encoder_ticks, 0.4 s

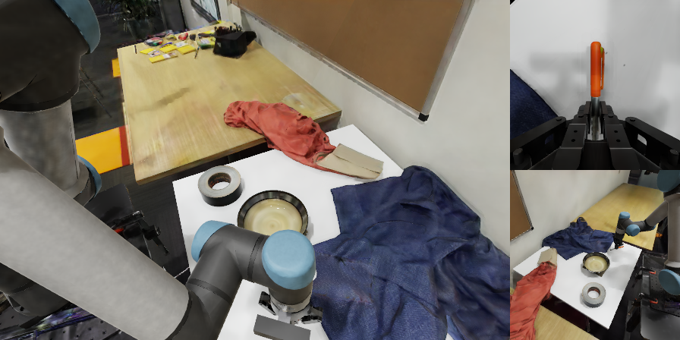R joints -234 -56 118 -151 -90 85, 417 -342 59, 0 0 -100, -66 75 0, 10. Camera 308 -492 711, 31 63 -71, 84 -53 -10
-612,1410,3388,324,1024,3016,10

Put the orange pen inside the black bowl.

-613,1361,3385,377,1026,3309,0
